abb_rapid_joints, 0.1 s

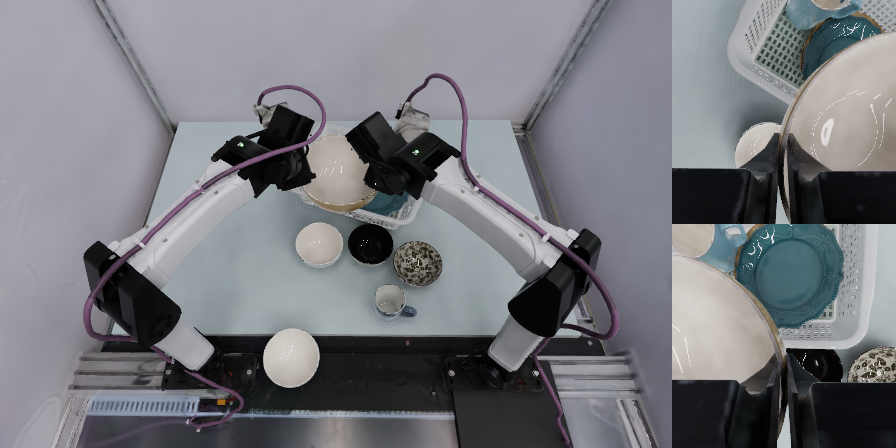R joints 43 100 102 -59 34 57, 351 -68 253, 72 -9 -69, -32 -93 -20, 5. L joints -34 94 92 -49 -20 -42, 366 105 243, 69 -5 -72, 17 -96 24, 7. Camera -119 13 856, 51 2 -86, 1 -100 -2
T_ROB_R: MoveAbsJ [43.0,99.7,101.6,-58.7,34.0,57.0], vmax, fine, tool0;
T_ROB_R: g_MoveTo 5.2;
T_ROB_L: MoveAbsJ [-34.3,93.8,92.0,-48.6,-20.3,-41.9], vmax, fine, tool0;
T_ROB_L: g_MoveTo 6.6;

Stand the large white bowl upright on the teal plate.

T_ROB_R: MoveAbsJ [43.1,99.6,101.6,-58.2,33.8,57.0], vmax, fine, tool0;
T_ROB_R: g_MoveTo 0.0;
T_ROB_L: MoveAbsJ [-34.1,93.9,92.1,-48.9,-20.1,-41.8], vmax, fine, tool0;
T_ROB_L: g_MoveTo 0.0;
